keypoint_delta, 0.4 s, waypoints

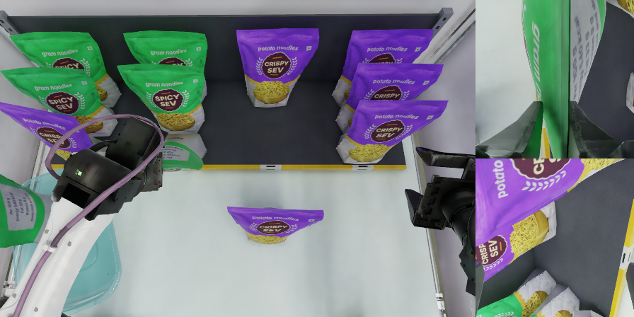R 331 575 163, 22 69 69, 0 70 -71, 84. L -180 635 199, -21 89 40, 2 -40 91, 15. Camera 902, -1 95 32, 100 1 0

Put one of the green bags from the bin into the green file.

R500500500500497503500503497 L500501506505479545503518460
